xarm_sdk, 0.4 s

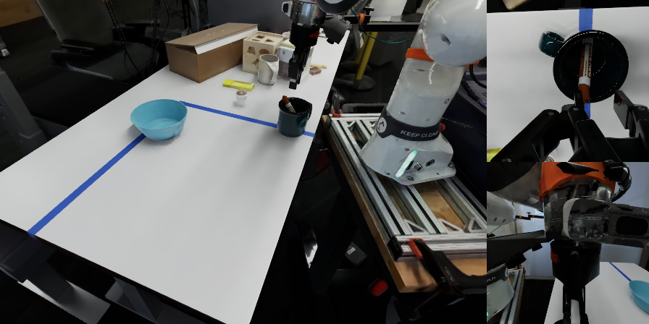R 219 -232 166, 2 -2 -100, 45 89 -1, 37. Camera 414 509 521, -5 -74 -67, -100 5 2
arm.set_servo_cartesian([218.8, -232.0, 165.9, -179.6, 1.8, 153.5])
arm.set_gripper_position(358)

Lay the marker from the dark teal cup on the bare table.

arm.set_servo_cartesian([215.6, -231.6, 104.2, -179.8, 5.7, 142.4])
arm.set_gripper_position(319)
